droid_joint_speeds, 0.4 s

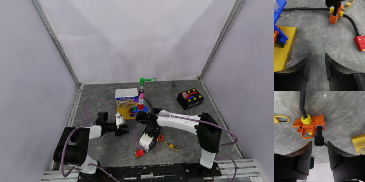R joints 55 107 79 -65 4 -93, 229 -53 80, 2 -5 -100, 52 85 -3, 39. L joints -7 90 30 6 65 50, 259 126 59, 13 -94 -32, -99 -14 2, 36. Camera -123 67 893, 65 -2 -76, -5 -100 -2

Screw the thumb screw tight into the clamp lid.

[0.00, 0.00, 0.00, 0.00, 0.00, -0.06, 0.54, 0.00, 0.00, 0.00, 0.00, 0.00, 0.00, 0.58]
